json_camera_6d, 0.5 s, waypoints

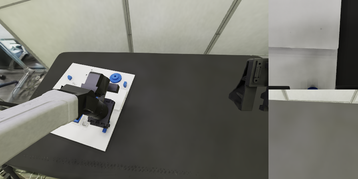R 278 19 317, 6 -25 96, 100 -1 -7, 73. L -116 147 521, 13 35 93, 96 18 -20, 12. Camera 526, -6 -57 -82
{"right": {"position": [0.278, 0.019, 0.317], "rotation": [-0.030, -0.967, -0.253, 0.997, -0.013, -0.070], "gripper": 0.073}, "left": {"position": [-0.116, 0.147, 0.521], "rotation": [0.235, -0.921, 0.311, 0.964, 0.179, -0.199], "gripper": 0.012}}

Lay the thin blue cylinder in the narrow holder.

{"right": {"position": [0.278, 0.019, 0.317], "rotation": [-0.030, -0.967, -0.252, 0.997, -0.013, -0.070], "gripper": 0.074}, "left": {"position": [-0.139, 0.127, 0.505], "rotation": [0.264, -0.897, 0.354, 0.957, 0.199, -0.210], "gripper": 0.000}}
